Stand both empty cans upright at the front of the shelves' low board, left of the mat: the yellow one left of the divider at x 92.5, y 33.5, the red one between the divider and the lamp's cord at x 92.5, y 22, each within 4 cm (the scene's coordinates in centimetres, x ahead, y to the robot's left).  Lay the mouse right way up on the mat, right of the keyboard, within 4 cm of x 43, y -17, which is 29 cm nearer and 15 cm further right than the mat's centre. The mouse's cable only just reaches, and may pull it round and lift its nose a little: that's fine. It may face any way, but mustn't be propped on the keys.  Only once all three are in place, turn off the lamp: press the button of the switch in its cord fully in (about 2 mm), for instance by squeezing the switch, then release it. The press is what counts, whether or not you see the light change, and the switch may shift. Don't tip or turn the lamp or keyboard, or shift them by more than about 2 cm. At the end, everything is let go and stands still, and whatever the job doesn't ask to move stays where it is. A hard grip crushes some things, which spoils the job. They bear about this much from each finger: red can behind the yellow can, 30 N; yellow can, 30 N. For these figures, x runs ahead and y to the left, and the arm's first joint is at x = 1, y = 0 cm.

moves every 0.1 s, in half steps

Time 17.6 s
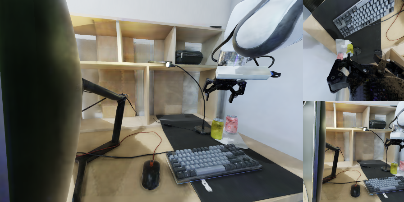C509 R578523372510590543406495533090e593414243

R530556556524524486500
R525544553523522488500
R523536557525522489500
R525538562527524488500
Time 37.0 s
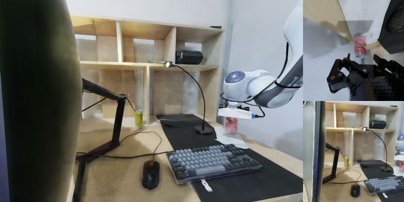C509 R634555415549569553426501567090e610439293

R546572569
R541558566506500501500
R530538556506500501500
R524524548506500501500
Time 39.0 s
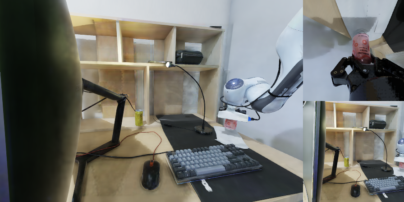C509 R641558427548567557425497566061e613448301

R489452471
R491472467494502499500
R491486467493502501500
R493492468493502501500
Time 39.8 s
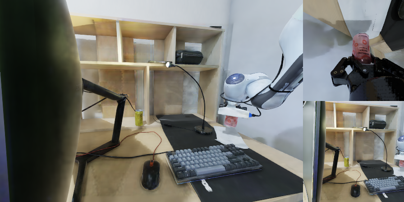C509 R640554425547568556425498566061e612444298

R501494487
R505498491
R505502498
R503502502
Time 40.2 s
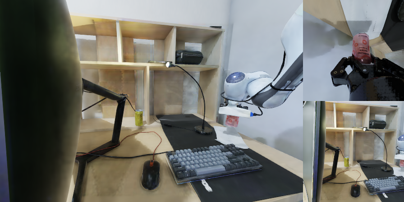C509 R640553423548568555426499567061e612442296

R502502505
R502502505
R502502505
R502502505
R501502507
R499502506
R499502506
R499502506
R488502498500498500500
R474500490
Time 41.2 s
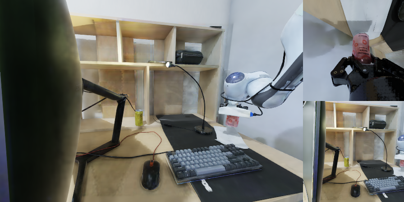C509 R640553423549568555426499567061e612442296

R438498468500492500500
R407498445500490500500
R381492422501488498500
R366482407503488499500
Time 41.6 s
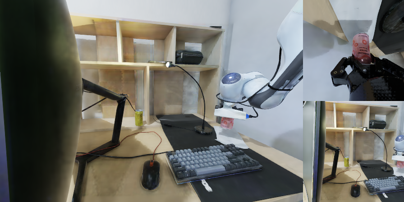C509 R626555419544570556422499563061e608440295

R363474400504486497500
R363470400504486497500
R364472408504484497500
R362476418504482497500
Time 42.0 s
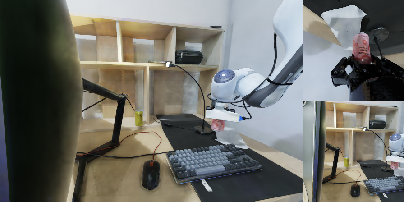C509 R606554409540570560417499556061e602433289

R361480433504478497500
R357484448504476497500
R357486465505472498500
R354488478505470498500
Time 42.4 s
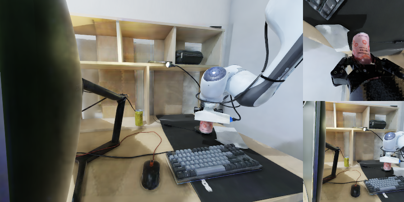C509 R583553403532570564411499545061e596430285

R356490495505466498500
R354492510505464498500
R356496532504460500500
R353500550503454499500
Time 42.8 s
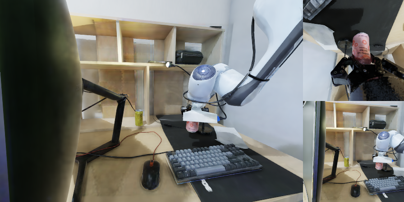C509 R561551402521568570404499529061e591430285

R352508571500450500500
R353514583499448502500
R355518595499446502500
R355520600498444503500
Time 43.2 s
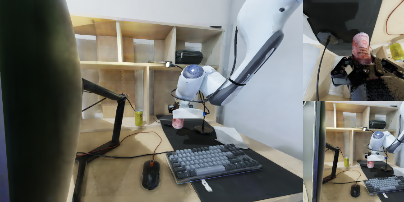C509 R538549413503568573400501504061e589438293

R356522605498444503500
R356524610500446504500
R369528610500452504500
R382530613503458504500
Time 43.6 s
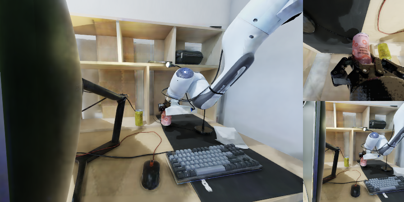C509 R521550426486569571402501480061e587452304

R402536610503468504500
R418538610503474504500
R435538603503480506500
R451538599504486505500
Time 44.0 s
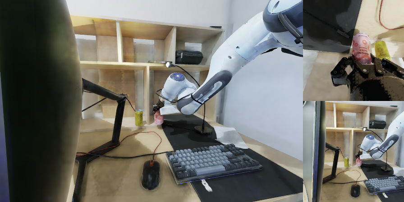C509 R511553438478570568405500469061e586467311

R467538587504492505500
R472536574505496503500
R476528560
R477520549
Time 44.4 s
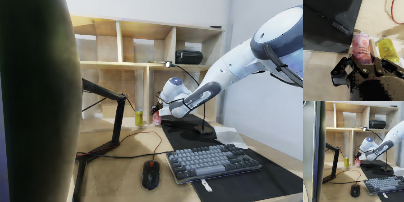C509 R508558449474569567406498466061e584483315

R479512537
R478506527
R479504518
R482502511
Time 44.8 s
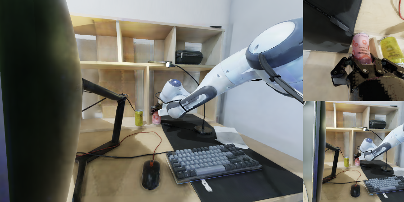C509 R508559452474569568406498466061e582489316

R483502506
R484504505
R485504503501500498512
R486504501501500498512
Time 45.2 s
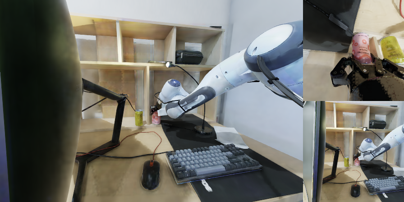C509 R506559453474568568406498466069e581491315

R490502501501500498509
hold
hold
hold
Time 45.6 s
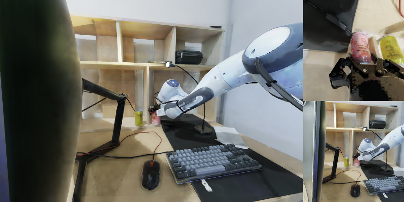C509 R505559453474568568406499466074e580492315

hold
hold
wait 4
R499488497
R500480496
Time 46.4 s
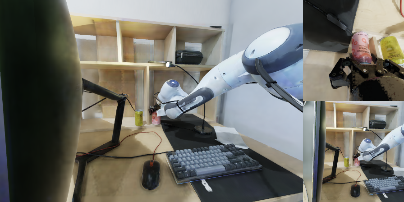C509 R505559453475568569406499466074e580491315

R503458490
R505436487
R512430466
R519432446
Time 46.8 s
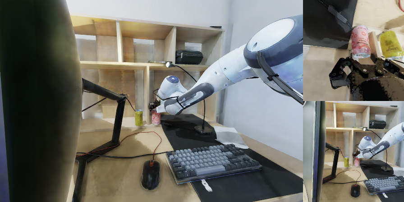C509 R505553454475567570406500466074e580488315

R530446418
R538458395493500501500
R541474365489502499500
R543484341483504497500
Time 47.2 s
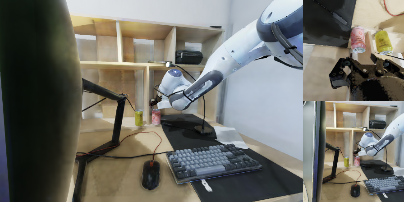C509 R507545445475567570406499467073e584471312

R532500316472510496516
R522510301464514494516
R514520290460518494513
R510526286457522492500
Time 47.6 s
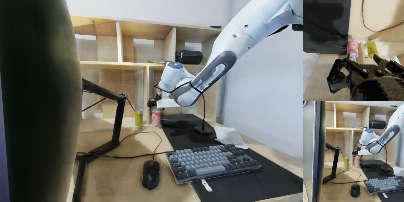C509 R507546427478575562404495472090e586455306

R506526285455522491500
R506526288456522489500
R506524293457522490500
R508522298458522488500
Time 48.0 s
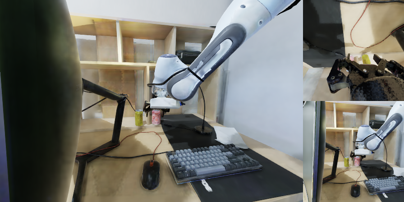C509 R503550401486588546402493483090e585443297

R509522301460524489500
R508520305460522489500
R507520307462522490500
R507520311462522490500
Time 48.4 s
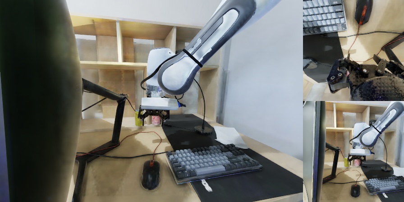C509 R500554376493596527400494495090e583437291

R508524314464520491500
R508528319464518491500
R510532336470514492500
R512536351474510493500
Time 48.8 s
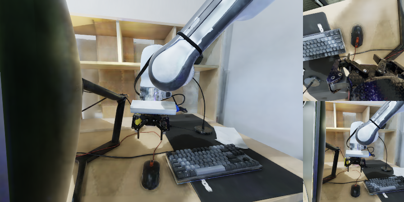C509 R497559351496600508400496505090e582434287

R515530387483506493500
R518522414490502494500
R517508445494502494500
R516500463
